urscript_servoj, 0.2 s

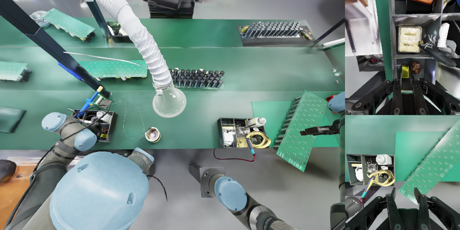R joints -133 -90 -102 -79 90 -43, 256 -676 243, 0 0 -100, -1 -100 0, 56. L joints -31 -82 -139 -51 90 -28, 284 461 62, 0 0 -100, 100 -6 0, 27. Camera 163 10 789, 33 -1 -94, -1 -100 1
servoj([-2.3249, -1.5743, -1.7776, -1.3871, 1.5689, -0.7539]) # right
rq_move(91) # right
servoj([-0.5441, -1.4233, -2.4328, -0.8888, 1.5723, -0.4895]) # left
rq_move(176) # left

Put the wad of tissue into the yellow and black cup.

servoj([-0.5425, -1.3136, -2.3415, -1.0856, 1.5723, -0.4879]) # left
rq_move(175) # left
